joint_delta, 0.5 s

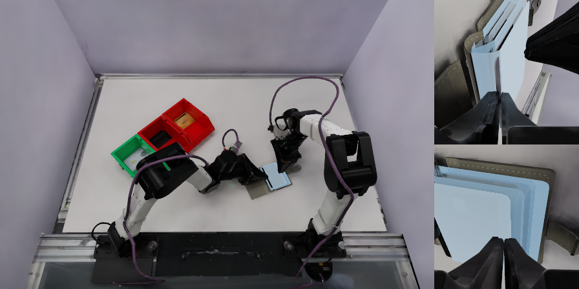R joints 8 106 68 -54 -15 -9, 269 -224 33, -7 25 -97, 30 -92 -26, 0. L joints -54 127 55 50 16 -83, 246 -162 24, 31 -88 -37, 12 -35 93, 4. Camera -166 12 948, 51 0 -86, 0 -100 0

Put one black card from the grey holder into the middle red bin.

R500511489509515501500 L506480485474514508496
